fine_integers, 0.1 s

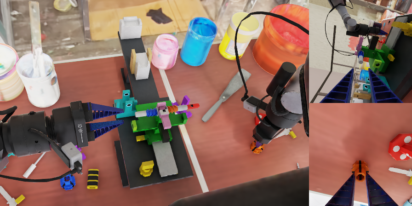R 309 -343 36, 0 0 -100, 38 -93 0, 23. L 375 96 238, -4 -100 -1, -26 2 -97, 34. Camera 38 198 856, 49 -26 -83, -28 -95 14
30855,-34319,3586,-30778,-6049,11,2316,37548,9578,23849,2363,-20784,20541,3362

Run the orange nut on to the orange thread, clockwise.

30808,-34288,4458,-30780,-6073,19,0,37521,9594,23831,2371,-20773,20542,3428
